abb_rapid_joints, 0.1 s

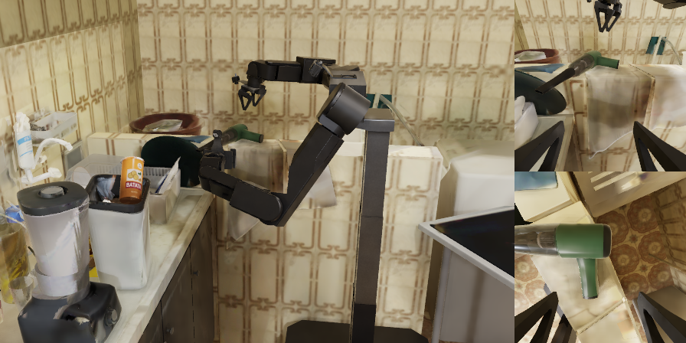R joints -76 77 71 -106 -81 -50 87, 398 -457 352, 20 -8 -98, -36 -93 0, 81. L joints 33 -11 -27 75 50 -66 -32, 424 -45 269, -2 -100 -7, -100 2 0, 71. Camera 15 1776 880, 15 -93 -34, -99 -15 0
T_ROB_R: MoveAbsJ [-76.1,76.8,71.2,-106.3,-81.1,-50.4,86.9], vmax, fine, tool0;
T_ROB_R: g_MoveTo 80.8;
T_ROB_L: MoveAbsJ [33.1,-11.1,-27.4,75.2,49.6,-66.2,-31.9], vmax, fine, tool0;
T_ROB_L: g_MoveTo 70.6;

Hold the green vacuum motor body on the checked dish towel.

T_ROB_R: MoveAbsJ [-73.8,76.2,72.1,-107.7,-83.1,-52.5,83.2], vmax, fine, tool0;
T_ROB_R: g_MoveTo 80.2;
T_ROB_L: g_MoveTo 70.5;
